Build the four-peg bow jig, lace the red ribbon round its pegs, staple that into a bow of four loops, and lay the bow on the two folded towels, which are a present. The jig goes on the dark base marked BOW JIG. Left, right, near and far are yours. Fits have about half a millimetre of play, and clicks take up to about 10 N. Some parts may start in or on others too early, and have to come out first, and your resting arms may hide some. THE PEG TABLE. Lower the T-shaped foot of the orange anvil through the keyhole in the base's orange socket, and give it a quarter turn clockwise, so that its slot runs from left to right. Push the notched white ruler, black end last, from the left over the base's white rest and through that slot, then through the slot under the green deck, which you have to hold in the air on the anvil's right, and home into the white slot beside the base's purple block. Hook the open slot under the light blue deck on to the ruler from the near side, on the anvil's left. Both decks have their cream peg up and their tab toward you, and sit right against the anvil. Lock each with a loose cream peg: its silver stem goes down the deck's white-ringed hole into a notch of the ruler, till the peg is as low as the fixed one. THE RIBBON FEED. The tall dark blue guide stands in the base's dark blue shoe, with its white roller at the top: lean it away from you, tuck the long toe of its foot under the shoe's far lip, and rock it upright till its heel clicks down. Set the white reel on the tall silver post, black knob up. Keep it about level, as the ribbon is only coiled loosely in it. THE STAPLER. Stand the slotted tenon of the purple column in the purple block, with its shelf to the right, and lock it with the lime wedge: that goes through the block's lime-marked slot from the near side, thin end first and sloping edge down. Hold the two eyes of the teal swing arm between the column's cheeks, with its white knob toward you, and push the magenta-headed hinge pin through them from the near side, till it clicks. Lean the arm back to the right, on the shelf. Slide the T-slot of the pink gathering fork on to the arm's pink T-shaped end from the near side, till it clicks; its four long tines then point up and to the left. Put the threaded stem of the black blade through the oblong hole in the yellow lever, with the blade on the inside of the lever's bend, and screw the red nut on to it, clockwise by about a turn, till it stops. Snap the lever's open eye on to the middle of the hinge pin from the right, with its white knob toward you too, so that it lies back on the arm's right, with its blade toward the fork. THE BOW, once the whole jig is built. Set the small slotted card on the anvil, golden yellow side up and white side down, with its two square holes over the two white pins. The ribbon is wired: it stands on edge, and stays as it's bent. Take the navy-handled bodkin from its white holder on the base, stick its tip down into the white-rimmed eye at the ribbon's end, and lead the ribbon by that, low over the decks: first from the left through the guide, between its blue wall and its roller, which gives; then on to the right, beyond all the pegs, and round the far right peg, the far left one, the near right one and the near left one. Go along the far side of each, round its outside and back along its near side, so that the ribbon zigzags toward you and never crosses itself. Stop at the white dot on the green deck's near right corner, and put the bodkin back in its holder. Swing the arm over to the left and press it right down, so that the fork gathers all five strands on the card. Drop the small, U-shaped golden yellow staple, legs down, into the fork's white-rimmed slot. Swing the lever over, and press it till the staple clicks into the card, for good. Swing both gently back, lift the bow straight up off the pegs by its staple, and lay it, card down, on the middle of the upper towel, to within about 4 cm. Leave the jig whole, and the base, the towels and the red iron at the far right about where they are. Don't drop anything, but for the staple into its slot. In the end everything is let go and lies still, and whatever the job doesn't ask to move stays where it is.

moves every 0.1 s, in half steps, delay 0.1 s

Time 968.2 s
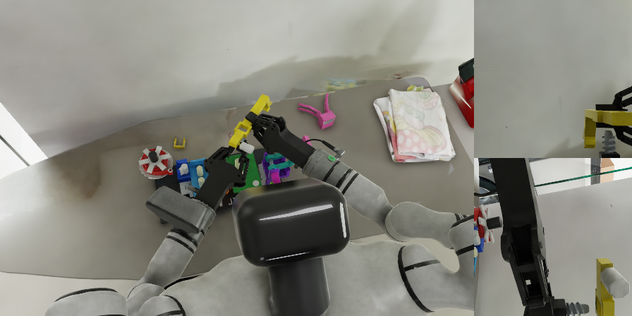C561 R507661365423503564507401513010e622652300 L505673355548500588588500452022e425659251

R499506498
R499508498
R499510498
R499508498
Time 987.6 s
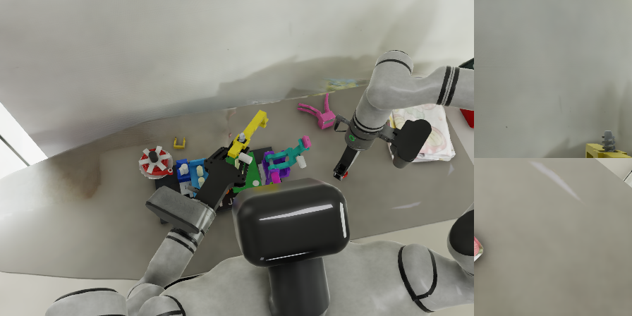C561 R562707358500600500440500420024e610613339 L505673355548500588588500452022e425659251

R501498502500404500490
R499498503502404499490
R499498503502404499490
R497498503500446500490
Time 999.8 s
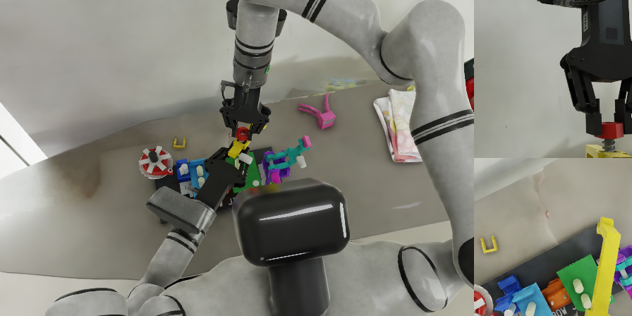C561 R505664356493599487597504478024e555592343 L505673355548500588588500452022e425659251

R500506500
R500508500
R500508500
R498504501
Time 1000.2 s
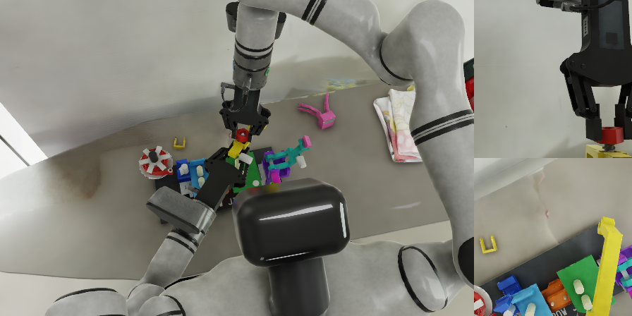C561 R505665356493599487597504478024e556593343 L505673355548500588588500452022e425659251

hold
hold
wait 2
R500502500497544493500 L501498502
R500502500494588487500
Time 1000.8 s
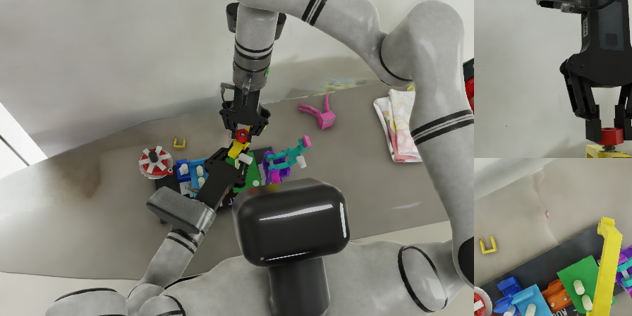C561 R505665356493599487597504478024e556593343 L505673355547500588588500453022e425659251

R500500500494598487500 L501496502
R498498501493598490500 L499494503
R500498500493598488500 L501494502
R499500498493598488500 L500496500
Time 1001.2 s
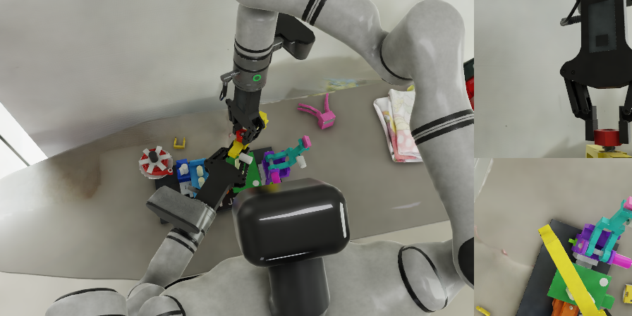C561 R505666356493599487551492414024e556592343 L505673355548500588588500452022e425659251

R499500498494600487500
R499498498494598487500 L498496501
R499498498493598488500 L500496500
R499500498493598488500 L498496501
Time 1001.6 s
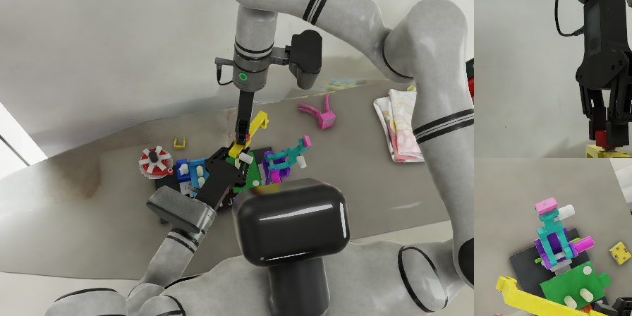C561 R505666356494599488476486404024e556591343 L505673355548500588588500452022e425660251

R499500498493598488500
R499498498493598488500
R499498498493598488500 L501496502
R499500498494598487500
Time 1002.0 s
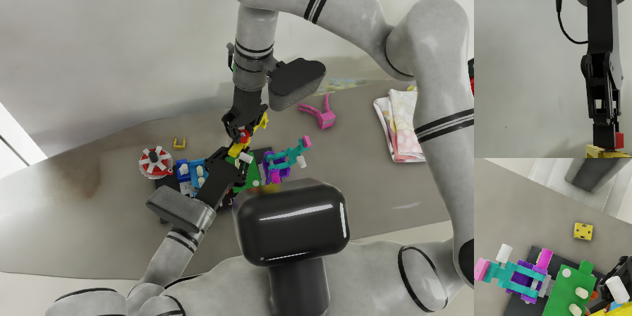C561 R505666356493599487421487440024e556590343 L505672355548500588588500452022e425659250

R498500496493598488500
R498500496493598488500
R498498496493598488500
R498498496493598488500 L500496500
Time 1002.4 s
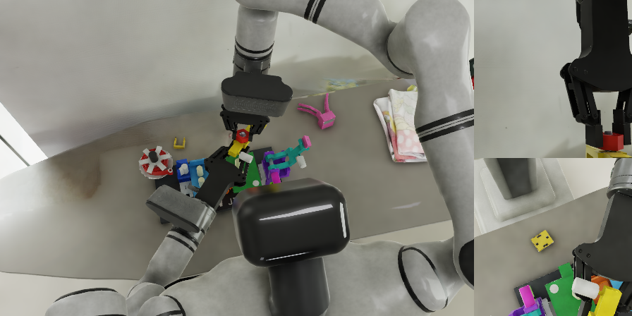C561 R505666357494599488402496521024e556588342 L505672356548500588588500452022e425660250

R498498496493598488500
R498500496493598488500
R498500496493598488500
R498500496493598488500 L500498500
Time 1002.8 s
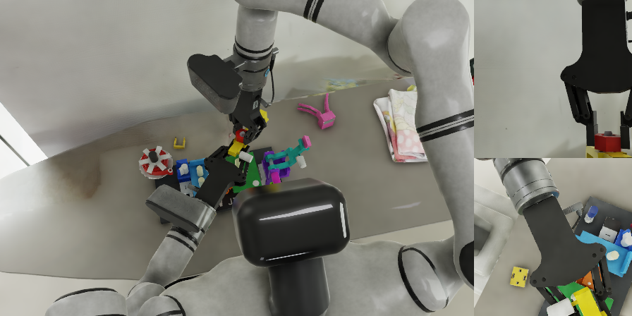C561 R505666356494599487444507583024e556587341 L505672356548500588588500452022e425660250

R497498497493598488500
R497498497493598488500
R497500497493600488500 L500498500
R497500499494600487500
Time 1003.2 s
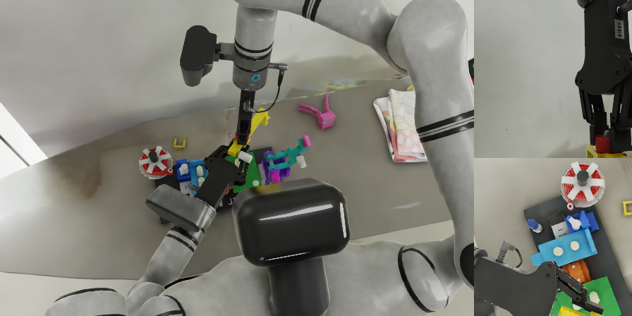C561 R505666356494599487518514597024e555585340 L505671356547500588588500453022e425660250

R499498498494598487500
R499498498493598488500 L502498499
R497500499493598488500
R497500499494598487500e502506504
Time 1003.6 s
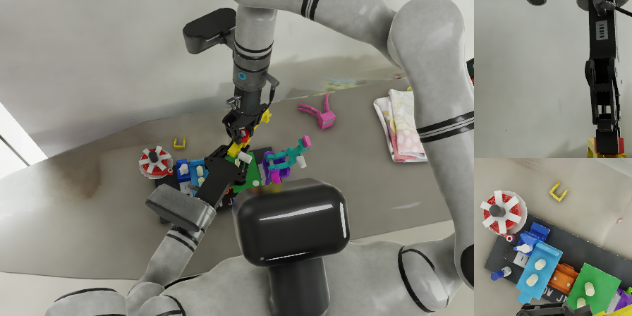C561 R505666356494599487581513557024e554584339 L505671356548500588588500452022e425660250

R497500499494598487500e505508507 L501500502
R502502499493598488500
R499502498495556493500
R497500499500514500507
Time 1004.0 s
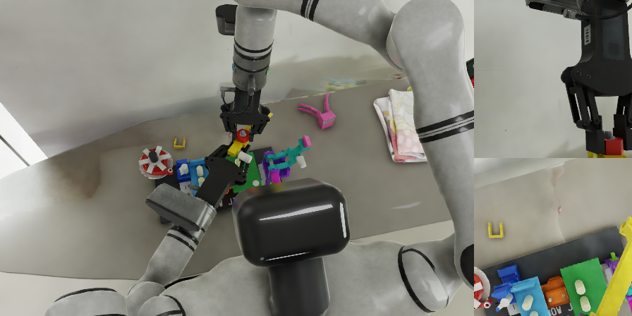C561 R505666356494599487600505495026e554584339 L505671356548500588588500452022e425660250

hold
hold
hold
hold
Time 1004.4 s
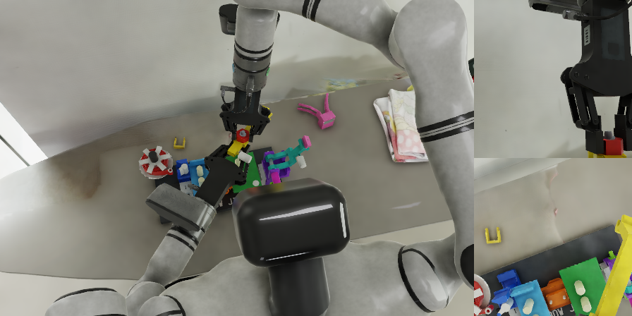C561 R505666356494599488599505489026e555584339 L505671356548500588588500452022e425660250

R497500499498500501514
R497500499498500501509
R502500499500500500505 L503502497
L501504497
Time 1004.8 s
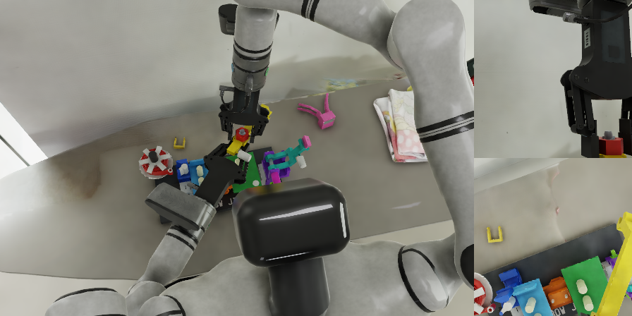C561 R504666356493599487599505489035e554584339 L505670356547499588588500453022e425660250

L501504497
L499506498
R501488502 L499504498
R503476503
